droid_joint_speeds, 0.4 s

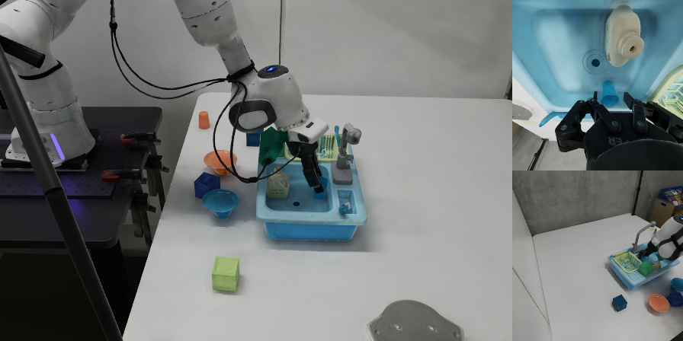R joints -9 49 3 -112 -7 182 2, 679 -54 83, 37 0 -93, 3 100 1, 64. Camera 536 -1041 846, -2 81 -59, 100 2 0

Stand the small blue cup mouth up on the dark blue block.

[0.00, 0.00, 0.00, 0.00, 0.00, 0.00, 0.00, 0.27]
